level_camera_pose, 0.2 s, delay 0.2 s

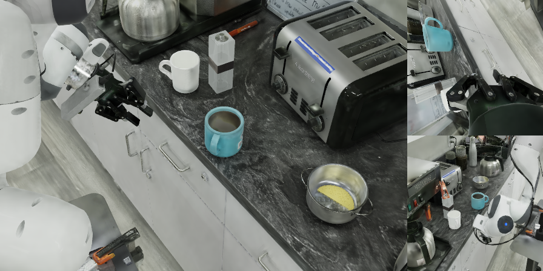R -149 896 867, 70 71 -9, -71 70 2, 46. Camera 888, 0 74 67, 100 0 0
R463724467570571491429570502046

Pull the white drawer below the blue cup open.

R462738465579561491439576477046
